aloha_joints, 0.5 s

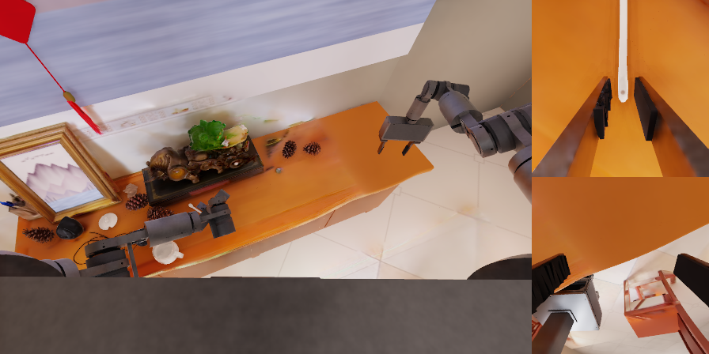R joints 166 -62 -132 6 41 78 -10, 705 -534 168, -13 1 -99, -7 -100 0, 96. L joints 64 95 -34 -39 2 79 -125, 465 247 26, 20 31 -93, 84 -54 0, 21. Torso joints 177. Base. Camera 64 0 1036, 51 0 -86, 1 -100 0
[1.115, 1.664, -0.594, -0.686, 0.030, 1.371, -2.184, 0.22, 2.890, -1.088, -2.296, 0.111, 0.718, 1.370, -0.170, 1.00, 0.177, 0.000, 0.000, 0.000]

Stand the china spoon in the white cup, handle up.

[1.109, 1.675, -0.586, -0.634, 0.026, 1.331, -2.191, 0.08, 2.890, -1.088, -2.296, 0.111, 0.718, 1.370, -0.170, 1.00, 0.177, 0.000, 0.000, 0.000]
